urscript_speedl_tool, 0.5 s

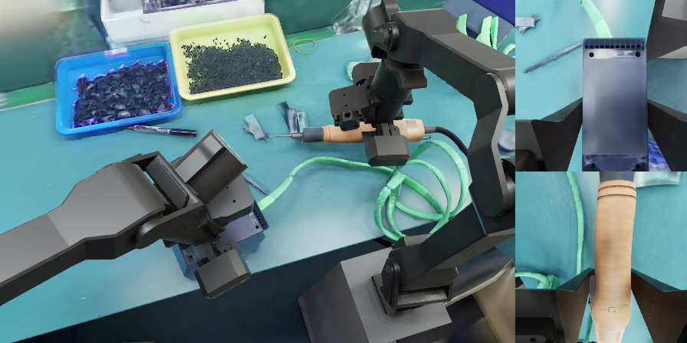R 204 629 334, 1 100 -5, -4 5 100, 39. L -54 580 147, 27 95 13, 45 0 -89, 58. Camera 683, 1 92 38, 100 -1 0

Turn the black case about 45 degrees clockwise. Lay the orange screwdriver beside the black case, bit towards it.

speedl(in_tool([0.032, -0.011, 0.033, 0.00, 0.02, -0.24]), a=5) # right
rq_move(255) # right
speedl(in_tool([0.000, 0.000, 0.000, 0.00, 0.00, 0.00]), a=5) # left
rq_move(202) # left
